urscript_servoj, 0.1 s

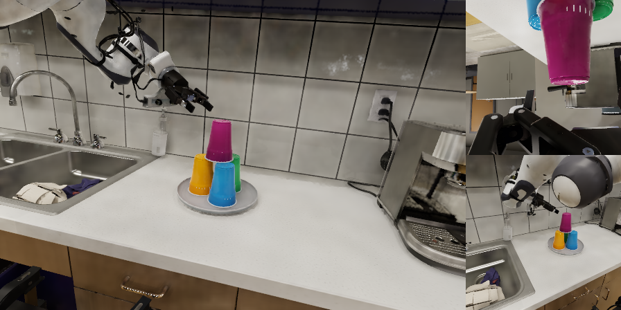R joints 32 59 -34 -54 -25 79 114, 673 -41 394, -29 -82 -49, 94 -34 0, 87. Camera -15 -265 476, 94 16 -29, 20 -98 9
servoj([0.5559, 1.0382, -0.5939, -0.9502, -0.4341, 1.3809, 1.9848])
rq_move(0)

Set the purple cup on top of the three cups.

servoj([0.5270, 1.1073, -0.5951, -0.8517, -0.4272, 1.3399, 1.9741])
